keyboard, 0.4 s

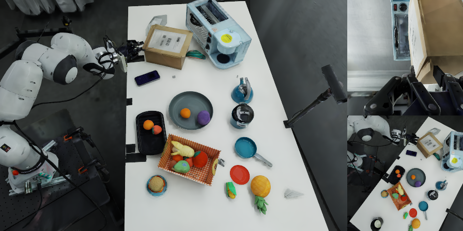R -186 1008 1011, 88 4 48, -3 100 -3, 41. Camera 1122, 1 89 46, 100 -1 0

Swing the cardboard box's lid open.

> f1 x41
